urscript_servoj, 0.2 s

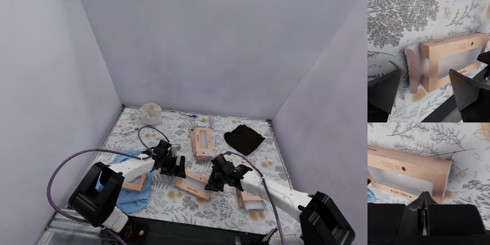R joints 41 91 53 -30 -6 59, 213 -51 48, 21 32 -92, -24 -90 -37, 0. L joints -23 92 48 -18 26 -20, 262 101 39, 22 -57 -79, -23 -82 52, 84. Camera -42 64 805, 66 4 -75, 10 -99 3
servoj([0.7209, 1.5842, 0.9228, -0.5243, -0.1133, 1.0366]) # right
rq_move(255) # right
servoj([-0.4022, 1.6079, 0.8324, -0.3170, 0.4569, -0.3414]) # left
rq_move(25) # left

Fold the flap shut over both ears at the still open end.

servoj([0.7157, 1.6011, 0.9149, -0.5602, -0.0958, 1.0238]) # right
servoj([-0.4063, 1.6135, 0.8332, -0.3176, 0.4504, -0.3438]) # left
